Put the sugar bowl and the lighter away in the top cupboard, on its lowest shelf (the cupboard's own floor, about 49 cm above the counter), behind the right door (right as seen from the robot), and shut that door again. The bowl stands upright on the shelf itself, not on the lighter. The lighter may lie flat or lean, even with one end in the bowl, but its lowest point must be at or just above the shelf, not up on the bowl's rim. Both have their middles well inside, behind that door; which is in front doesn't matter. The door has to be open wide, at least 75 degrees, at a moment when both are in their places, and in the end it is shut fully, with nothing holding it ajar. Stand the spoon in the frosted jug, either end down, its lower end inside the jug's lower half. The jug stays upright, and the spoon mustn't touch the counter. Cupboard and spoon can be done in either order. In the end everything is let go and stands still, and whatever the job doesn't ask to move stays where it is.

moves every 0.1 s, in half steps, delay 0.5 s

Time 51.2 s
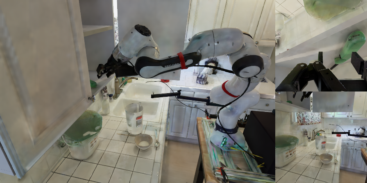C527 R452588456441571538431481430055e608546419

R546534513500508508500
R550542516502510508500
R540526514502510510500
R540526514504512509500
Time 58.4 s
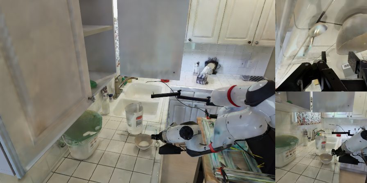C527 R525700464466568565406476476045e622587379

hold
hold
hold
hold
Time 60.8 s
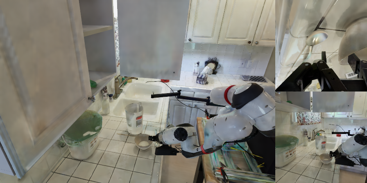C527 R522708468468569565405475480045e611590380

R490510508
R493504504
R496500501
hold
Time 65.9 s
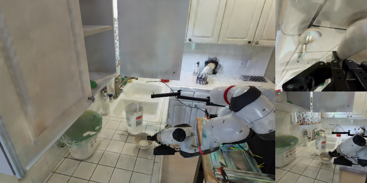C527 R518705470466566566406475477007e610592380

R479354509495488495493
R473354508495488497493
R469352507497486497493
R464350506497486497493
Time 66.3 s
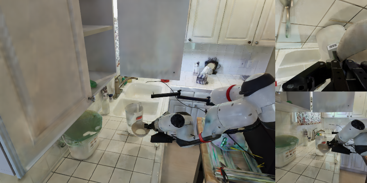C527 R513682473464565567407474475007e618581382

R460348505498486498493
R453344500498486498493
R449340499498488498493
R446336497498488500493
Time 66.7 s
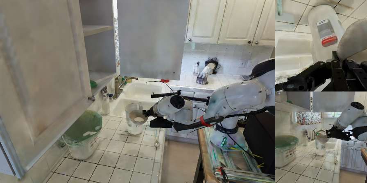C527 R510660476462567564407475471007e626569388

R446332495500488500493
R446330495500488500494
R445330493500488500493
R445328493500488500494
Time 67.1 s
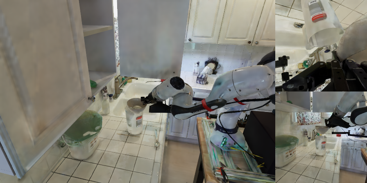C527 R506639479460567562409476467007e632563392

R445326493498490500494
R443324494498490500494
R453368492500492500494
R452366496500492500494
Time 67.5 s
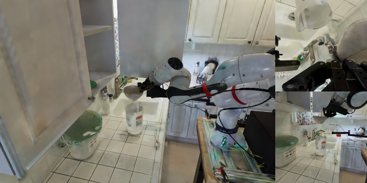C527 R501616482458568561410476464007e634559396

R452358496500492500494
R460382494502492502494
R467410491502492502494
R477446487502494502494
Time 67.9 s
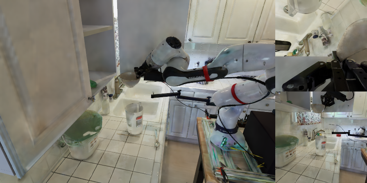C527 R495592483456568558411476461007e633555400

R484464483
R488468482
R488468482
R488470484
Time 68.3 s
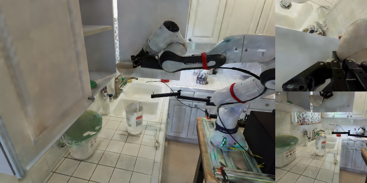C527 R491580484455568558412476460007e631552403

R494480489
R497490497
hold
R501502504
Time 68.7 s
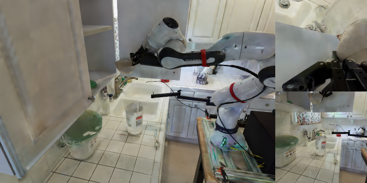C527 R490578484454568557412476459007e630551405

hold
hold
hold
hold
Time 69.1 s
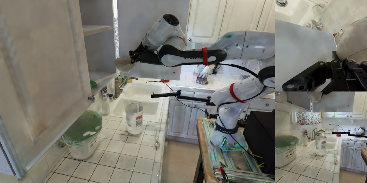C527 R489574482453568557413475457007e630551405

hold
R473500510
R445500520
R432500525
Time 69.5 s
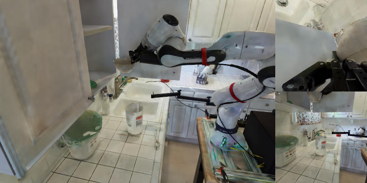C527 R489575482454568557413476458007e629551404

R415502531
R403500533495498503494
R405496527493498506494
R399496526491498508494
R397494524491498508494
R404494519491498508494
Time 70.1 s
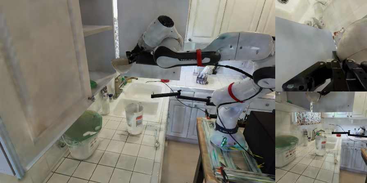C527 R484575485455567559412479458007e624551405

R402494519492498510494
R399492518492498510494
R409490514492498510494
R412496511494500510494
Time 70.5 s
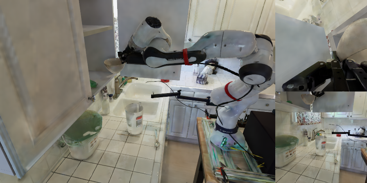C527 R473577490457567560412481458007e612550411

R422500507493500508494
R433502500493500508494
R448508497493500508494
R459510492495502507494
